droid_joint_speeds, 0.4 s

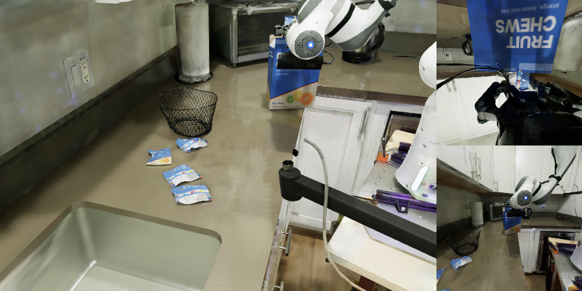R joints -24 -11 25 -152 -108 116 148, 501 -186 280, 51 -85 -11, 86 51 0, 56. Camera 5 924 540, 50 -69 -52, -81 -59 0

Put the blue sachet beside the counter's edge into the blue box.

[0.02, -0.01, -0.02, 0.00, 0.01, 0.00, -0.02, 0.00]
